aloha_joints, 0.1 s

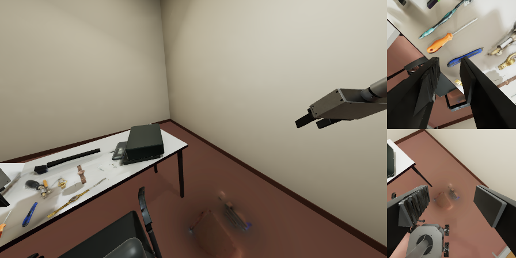R joints 81 10 -26 -102 95 95 48, 545 -443 461, 65 3 -76, 0 -100 -4, 72. L joints -45 -30 39 -85 -84 85 -89, 435 806 126, 2 6 -100, 99 10 2, 31. Base. Camera 121 0 648, 90 0 -44, 0 -100 0
[-0.780, -0.518, 0.675, -1.492, -1.464, 1.490, -1.559, 0.43, 1.417, 0.177, -0.455, -1.784, 1.659, 1.653, 0.840, 1.00, 0.000, 0.000, 0.000]

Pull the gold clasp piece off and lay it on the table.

[-0.804, -0.529, 0.691, -1.504, -1.446, 1.497, -1.626, 0.43, 1.417, 0.177, -0.455, -1.784, 1.659, 1.653, 0.840, 0.99, 0.000, 0.000, 0.000]
